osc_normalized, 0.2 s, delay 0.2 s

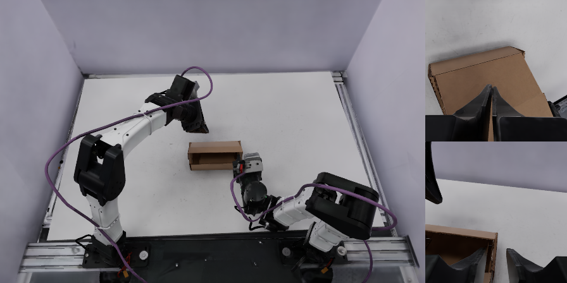R 275 -101 131, 100 7 -1, 7 -99 7, 25. L 384 24 138, 37 -47 -80, -3 -87 49, 0. Camera -176 -4 969, 52 0 -85, -2 -100 -1

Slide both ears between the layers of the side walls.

[-0.003, -0.001, -0.005, -0.004, -0.002, 0.003, 0.50, 0.000, 0.000, 0.000, 0.000, 0.000, 0.000, 1.00]
